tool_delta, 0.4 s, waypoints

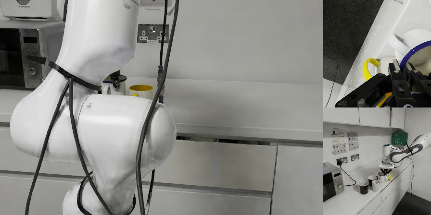R -146 321 1221, 13 99 5, -33 0 94, 9. Camera 435, 0 31 95, 100 0 0

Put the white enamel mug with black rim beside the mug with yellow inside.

R471499403500501501491
